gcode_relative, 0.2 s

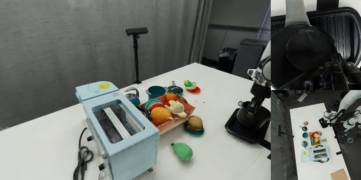R 405 -172 109, -2 0 -100, -2 100 0, 4. Camera 287 555 571, 70 -50 -51, -59 -81 -2

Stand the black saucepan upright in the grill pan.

G91 G1 X0.3 Y-0.1 Z-6.8 A0.3 B0.2 C0.0 S0.3
